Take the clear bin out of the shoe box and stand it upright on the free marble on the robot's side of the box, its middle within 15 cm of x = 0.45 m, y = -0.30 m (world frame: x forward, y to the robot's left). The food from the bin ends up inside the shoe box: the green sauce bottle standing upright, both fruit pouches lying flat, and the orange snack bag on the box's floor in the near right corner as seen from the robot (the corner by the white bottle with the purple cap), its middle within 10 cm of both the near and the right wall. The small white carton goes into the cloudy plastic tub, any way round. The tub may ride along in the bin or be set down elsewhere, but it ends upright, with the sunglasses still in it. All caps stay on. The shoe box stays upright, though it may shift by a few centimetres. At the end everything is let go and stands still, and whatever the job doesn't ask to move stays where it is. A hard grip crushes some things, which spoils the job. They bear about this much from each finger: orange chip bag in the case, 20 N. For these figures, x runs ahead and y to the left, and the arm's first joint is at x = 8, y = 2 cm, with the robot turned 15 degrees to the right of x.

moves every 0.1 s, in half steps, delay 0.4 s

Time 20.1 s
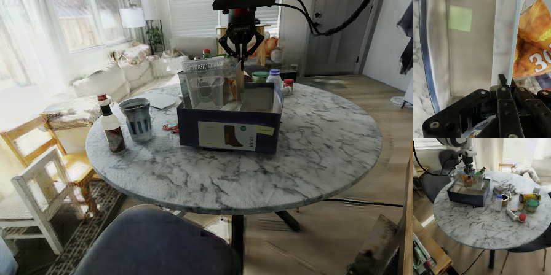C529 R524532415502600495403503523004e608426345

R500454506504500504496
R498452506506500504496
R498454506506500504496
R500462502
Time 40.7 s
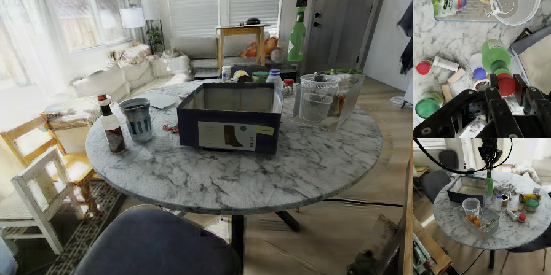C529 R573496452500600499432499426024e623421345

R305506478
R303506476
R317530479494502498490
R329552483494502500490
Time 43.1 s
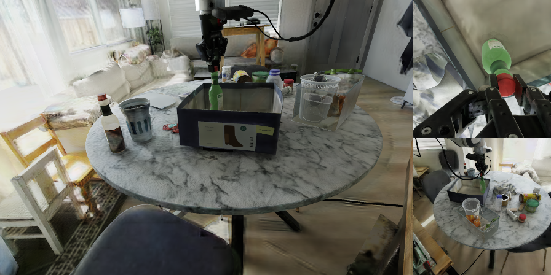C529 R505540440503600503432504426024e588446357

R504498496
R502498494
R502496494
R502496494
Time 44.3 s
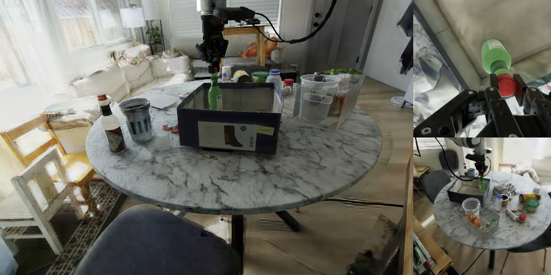C529 R504540438500600500432500427024e589446358

R502500500500500500514
R502500500500500500512
R502500500500500500512
R500500500500500500505
hold
R500506500
R500506500
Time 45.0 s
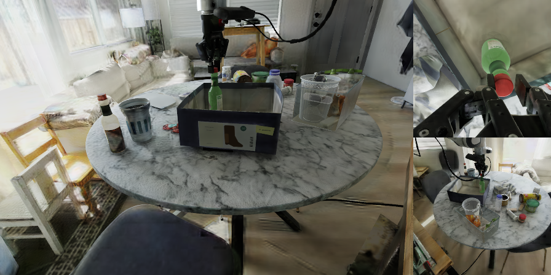C529 R505540439500600500432500427031e589445358

R500504500
hold
hold
hold
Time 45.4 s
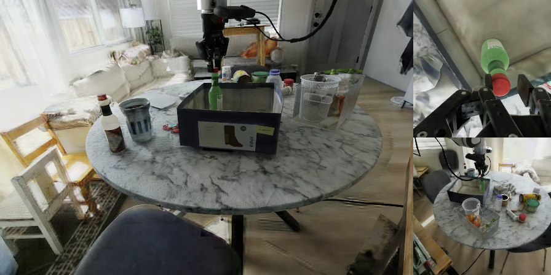C529 R505540439500600500432500427036e589445357

R498472502
R498442502
R532422507498500502500
R564410513496498504500
R619428519490498510500
R665454521485496513500
R697474518481496515500
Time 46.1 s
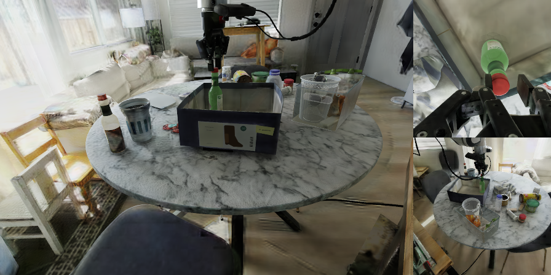C529 R505537438500600500432500427036e590444357

R710484514481494515500
R706488508483494517500
R700490504483494517500
R694496502483494517500
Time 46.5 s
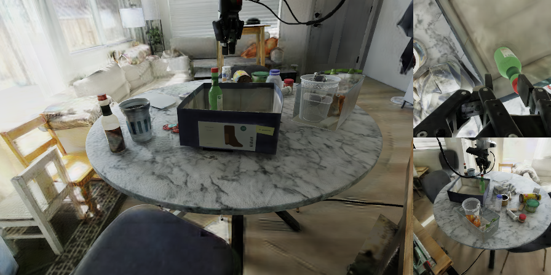C529 R521527443497600495433494426036e599437356

R692500504483494517500
R688508509483494517500
R686514513483494517500
R683524519483494517500
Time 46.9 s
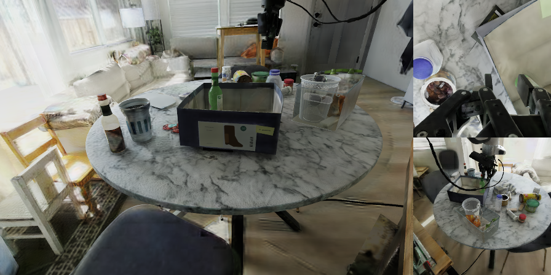C529 R554526448490598485436481425036e613428355

R681530523481492517500
R679540529481492515500
R677550537481492515500
R656550542484492511500
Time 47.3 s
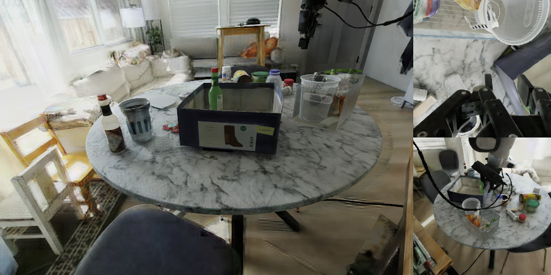C529 R585527450482595475441469426036e623426356

R640548546484494509500
R602538544488494508500
R574530543490494506500
R541520538494496502500
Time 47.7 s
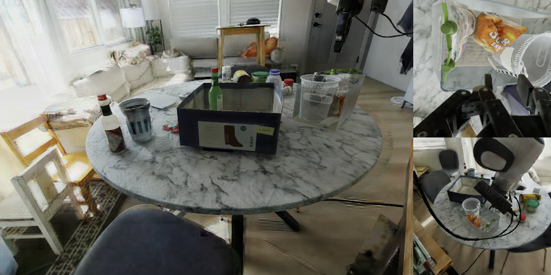C529 R612531450475591466446458428036e629428361

R517510531
R503504526
R499502522
R499502520
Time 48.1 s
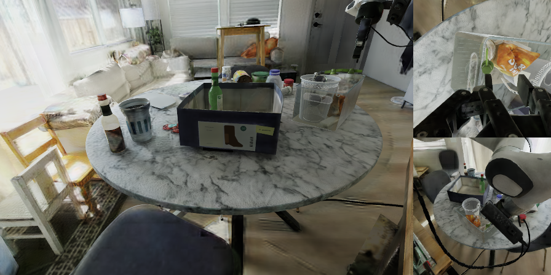C529 R632537453470586458450449430036e634435371

R499504518
R501504516
R502504512
R502504506
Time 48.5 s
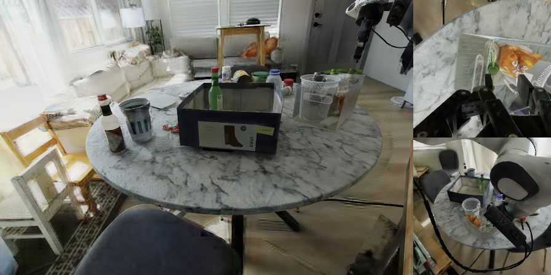C529 R634538454470585457451448430036e634437374

R502502502
R502498500
R500496498
R500496498
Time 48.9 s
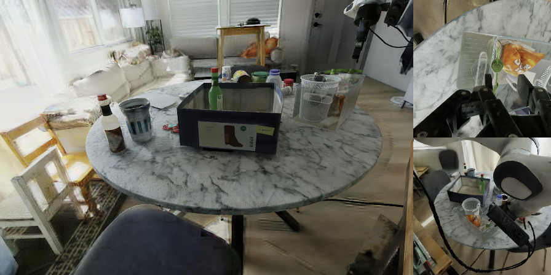C529 R633538456471586457452448429036e634438375

hold
hold
R498498498
R498498498
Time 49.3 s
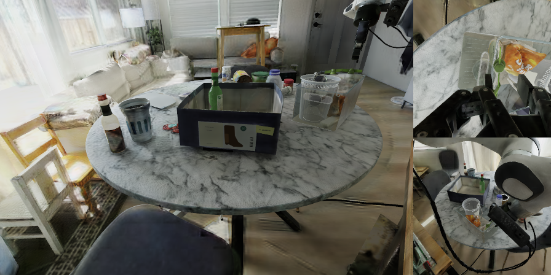C529 R634539457471586457451448430036e634439376

R498498498
R498498498
R491520484502498502500
R485542471502496502500
R481554463
R481560463504496502500
R483554465506496502500
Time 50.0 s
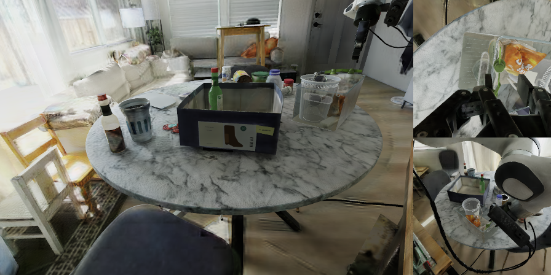C529 R634539457471586457451448430036e634439376

R483548467506496502500
R489532476506496500500
R493518484506496500500
R496506490508496500500
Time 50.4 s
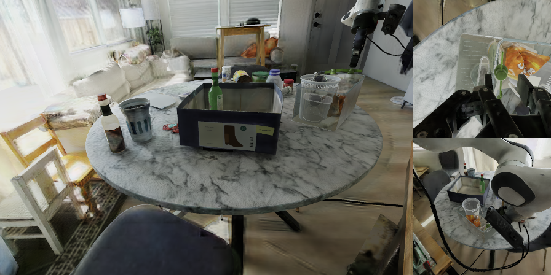C529 R631546453471585456451447431036e633439376

R500502494508496500500
R500500494508496500500
R500502494506496500500
R500504492
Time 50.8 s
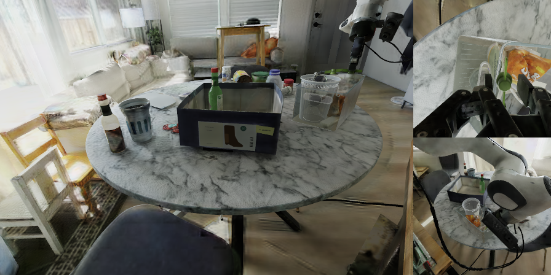C529 R629550451471584455451447431036e632439376

R502502494
R504502496
R506500498
R504500500
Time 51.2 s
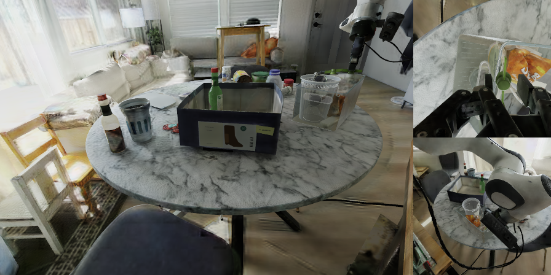C529 R629550450471585457452448429036e632438375

hold
hold
hold
R502502502500500500464
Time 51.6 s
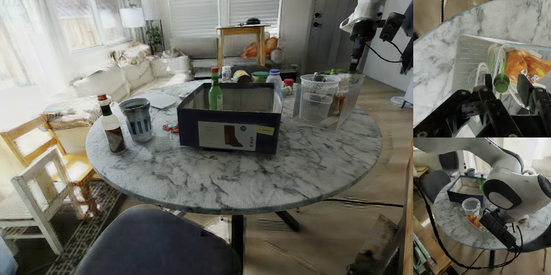C529 R629550449471586457453449428036e632437374

R502502502500500500464
R502502502500500500467
R500500500498500500477
R498500500498500500482
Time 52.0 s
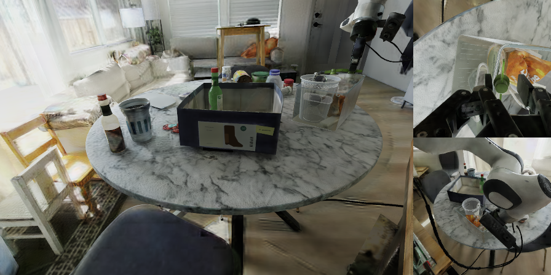C529 R629550449471586458453449428035e632437373

R498500500498500500484
R498500500498500500484
R498500500498500500484
hold
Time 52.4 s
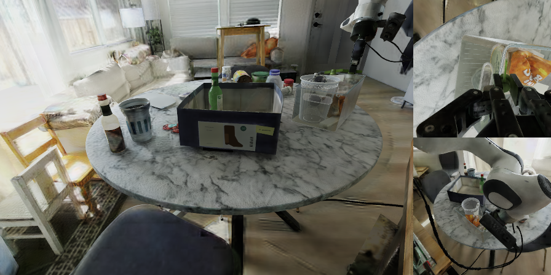C529 R630551450471586458452449428016e632437373

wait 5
R500472502
R500446502
R500410502
R504384504
R510356500
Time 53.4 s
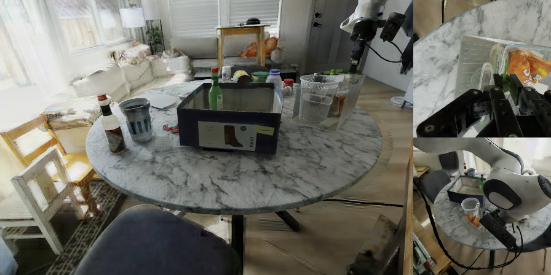C529 R629551449471586457453449428016e632437373

R514340499
R514342497
R514352497
R516386497
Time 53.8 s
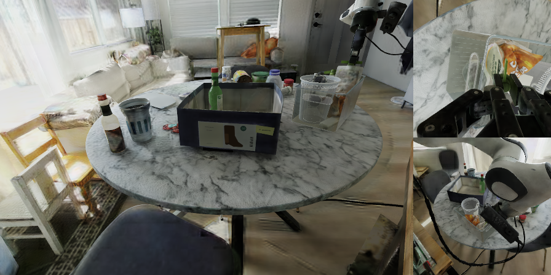C529 R628540450470585456454447429015e632435372

R516416499
R516454501
R516478501
R516492501
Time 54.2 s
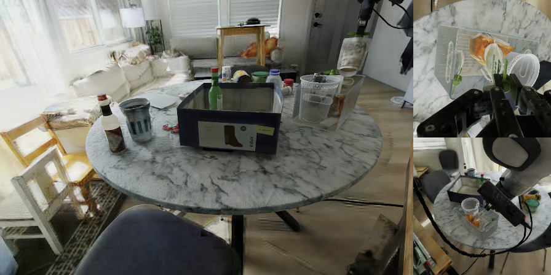C529 R627520450470585456454447429015e634431366

R516496501
R516498501
R516498501
R512496502
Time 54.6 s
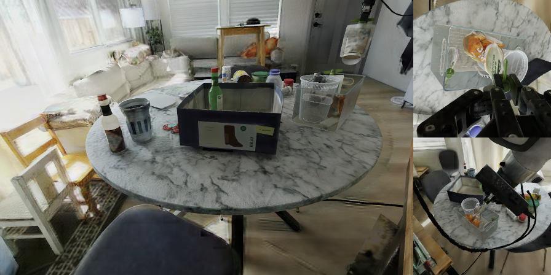C529 R627509450470585457454447429015e635429364

R508496502
R504496502
hold
hold
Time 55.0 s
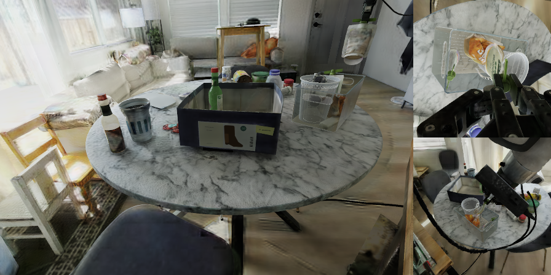C529 R629510450471585456453448429015e635429364

hold
hold
hold
hold
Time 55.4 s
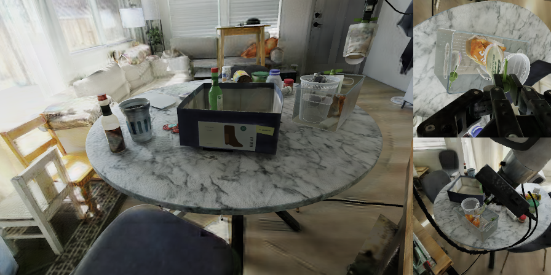C529 R630509450471586457452448429015e635429364

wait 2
R464504489500502502490
R429506479498502504490
R371510461494506506490
R326512445492508510490
R298514436492510512490
R291514430491512514490
R295512428489514514490
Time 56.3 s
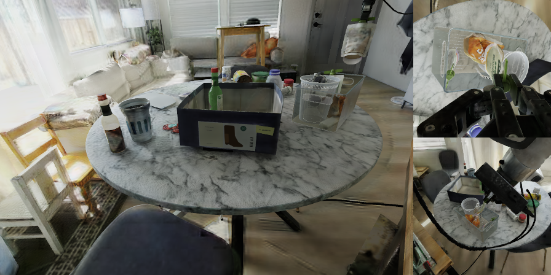C529 R625509449472585456452448429015e634428363

R299512428489516514490
R303512430489516514490
R305512432489516514490
R304510434487516514490
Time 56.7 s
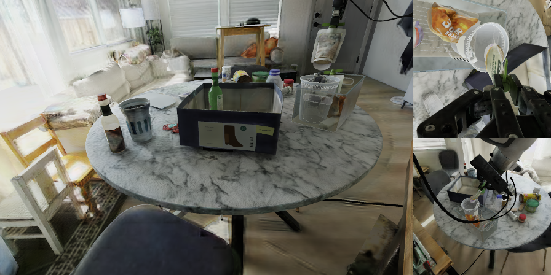C529 R596511441468583453452444433015e629426358

R304510436487516514490
R304512438487516514490
R304516442486516511490
R318542449483514513490
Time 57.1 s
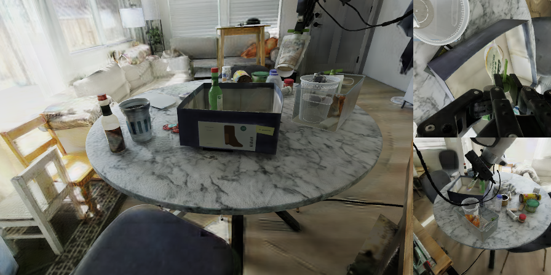C529 R565513431462579451451438438015e624425354

R330568455481514513490
R371608471479510515490
R407636484479508517490
R444650498479506519490
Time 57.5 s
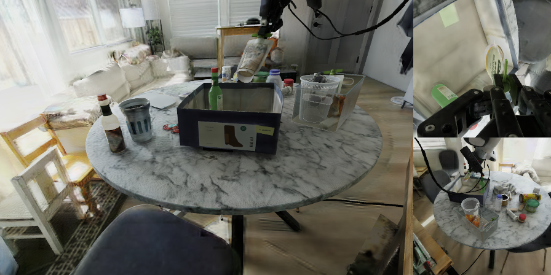C529 R536514420456575450451433444015e618426353

R466650507481504521490
R478622511485504519490
R481594513487504518490
R481566515493504514490
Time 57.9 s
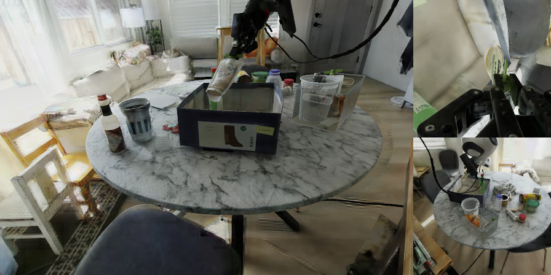C529 R517528412451568446453427451015e610431358

R479550515496504512490
R479544515498502510490
R479546515498502510490
R481536515500502508490
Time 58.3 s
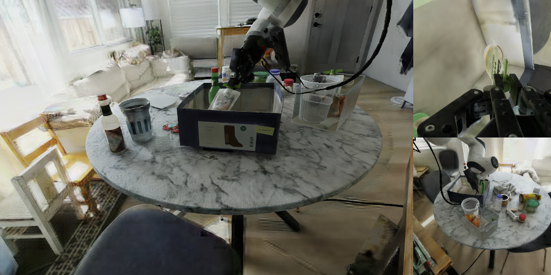C529 R516548411447561441456421458015e605439366

R483524515498504508490
R485514515498504508490
R485508513498504508490
R485508513500504508490
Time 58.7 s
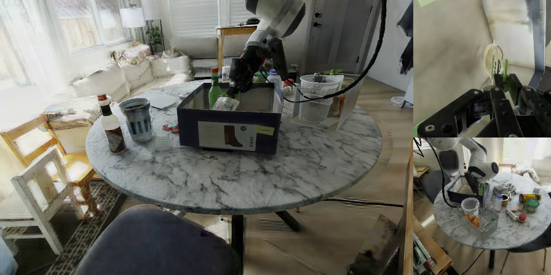C529 R515553411446560441457420458015e604443369

R487510514500504508490
R490510512500502506490
R494510508
R496506506
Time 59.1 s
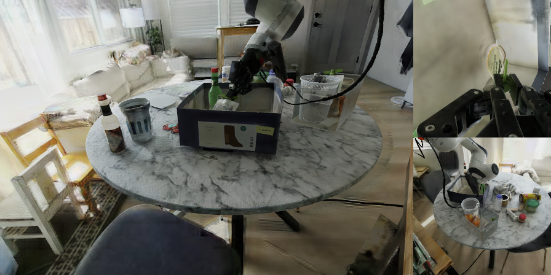C529 R515555411446560441457420458015e603444370

hold
hold
hold
R502498496
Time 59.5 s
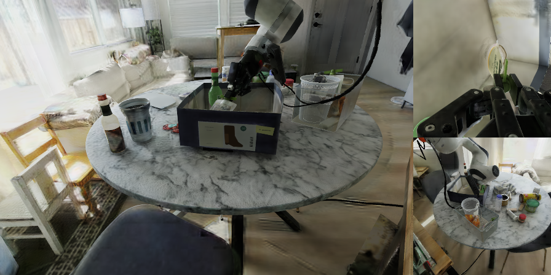C529 R514556412444558441459419459015e603445371

R502498496
R502498496
R502498496
R502498496
R502498496
R502498496
R502498496498500500523
R502498496498500500523
R502498496498500500523
R502498498500500500515
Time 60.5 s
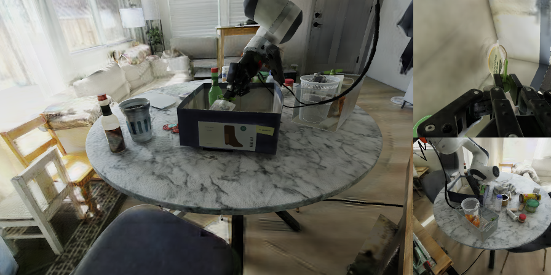C529 R513556413443558441459418459015e603446371

R502500498500500500505
hold
hold
hold
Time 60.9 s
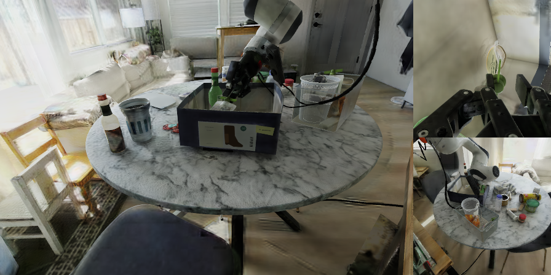C529 R513556413443558441460418459035e603446371

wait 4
R502516500508500490500
R502532500519500481500
R502552502531500471500
R504562500538500461500
R504564498542500458500
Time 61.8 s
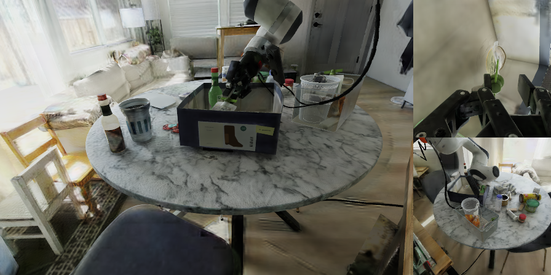C529 R513556412443558441459418459038e602446371

R508562500542500456500
R514550507538502461500
R518538513531502469500
R529516525521502479500
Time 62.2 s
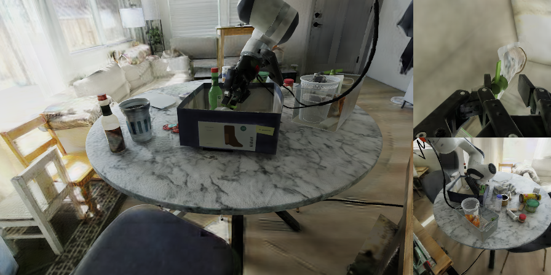C529 R512564413451571449451429449038e599445368

R539500538513502486500
R538458540512502488500
R535426535515502487500
R525366523521502479500
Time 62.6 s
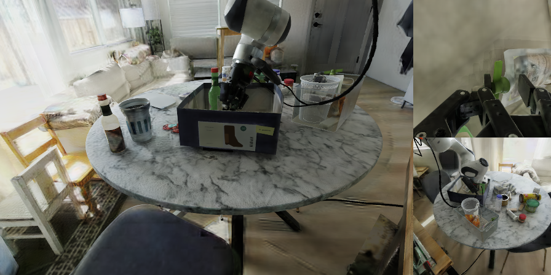C529 R512572412463584461441446439038e594444362

R520318509525502473500
R540296510527502471500
R565292515527502473500
R623344537519502481500
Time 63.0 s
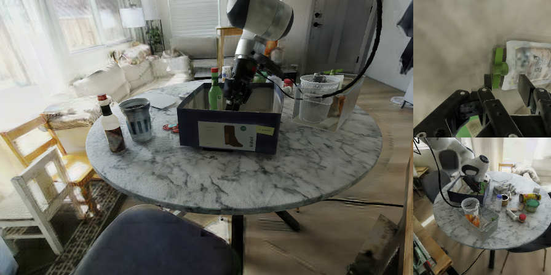C529 R517568418468589468438455436038e596441360

R670396555511504486500
R701448570504504492500
R713476575502500494500
R711494574506500492500
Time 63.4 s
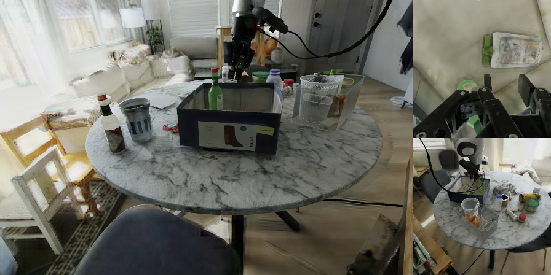C529 R521540421480596479434471431038e604430350

R703498572510502490500
R695504570513504486500
R691508570515506485500
R691514574517508483500
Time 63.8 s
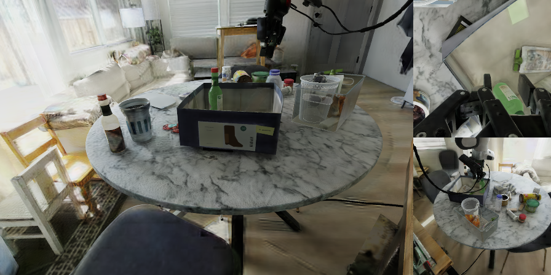C529 R550529433482597482431474432038e616423346

R691520580519508483500
R675520575519506485500
R659520572517504485500
R620516561515502487500
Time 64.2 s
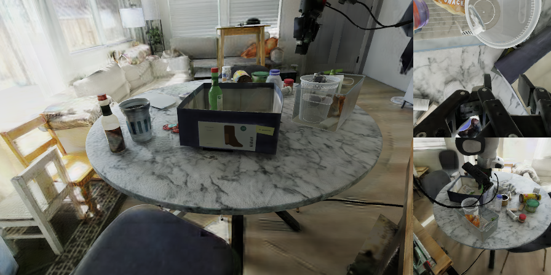C529 R581531443487598485427480435038e623421347

R590514554513502486500
R550510540510498488500
R525506531508496490500
R511504526506496492500
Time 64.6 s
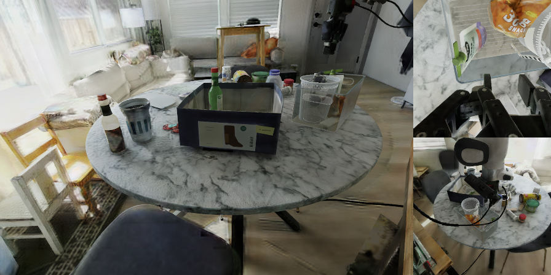C529 R608534452491599492423488438038e628421348

R507502524506496492500
R507502524506496492500
R507500524506496492500
R503500520504498494500
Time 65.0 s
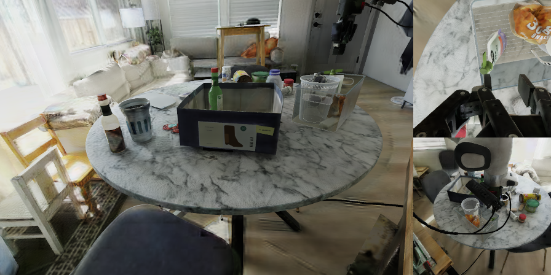C529 R616535455493600494421491439038e628422349

R501500516
R500498512
R500498508
R500498504
